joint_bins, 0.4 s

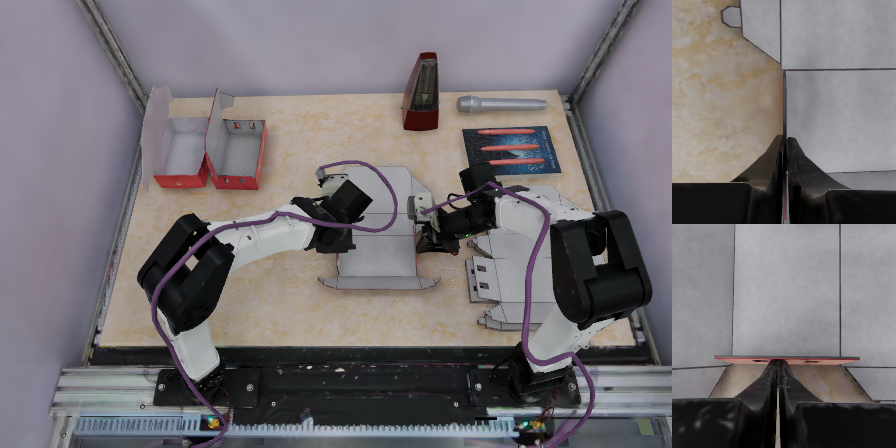R joints 14 96 52 -29 -49 -69, 281 -127 58, 0 79 -62, 100 0 -1, 0. L joints -46 102 66 -28 -19 -42, 295 50 55, 50 -6 -86, -2 -100 6, 2. Camera -165 19 969, 49 3 -87, 0 -100 -4

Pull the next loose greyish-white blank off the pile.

128 127 128 127 128 128 0 128 128 128 129 128 128 0
